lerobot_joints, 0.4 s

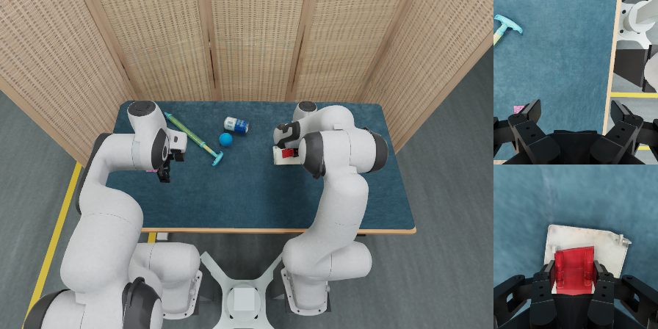R joints -4 27 3 -125 -2 152 35, 556 -266 27, -1 0 -100, -98 -17 1, 42. L joints 0 -40 0 -154 1 112 45, 323 251 305, -3 1 -100, -100 1 3, 85. Camera -135 -1 1193, 47 -2 -88, -3 -100 1
{"right_j1.pos": -4.0, "right_j2.pos": 27.5, "right_j3.pos": 2.6, "right_j4.pos": -124.6, "right_j5.pos": -2.5, "right_j6.pos": 151.6, "right_j7.pos": 35.1, "right_grip.pos": 49, "left_j1.pos": 0.1, "left_j2.pos": -40.1, "left_j3.pos": -0.1, "left_j4.pos": -153.6, "left_j5.pos": 0.7, "left_j6.pos": 111.6, "left_j7.pos": 44.6, "left_grip.pos": 100}

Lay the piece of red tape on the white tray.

{"right_j1.pos": -4.0, "right_j2.pos": 27.5, "right_j3.pos": 2.6, "right_j4.pos": -124.6, "right_j5.pos": -2.3, "right_j6.pos": 151.6, "right_j7.pos": 35.0, "right_grip.pos": 75, "left_j1.pos": 0.1, "left_j2.pos": -40.1, "left_j3.pos": -0.1, "left_j4.pos": -153.6, "left_j5.pos": 0.7, "left_j6.pos": 111.6, "left_j7.pos": 44.6, "left_grip.pos": 100}
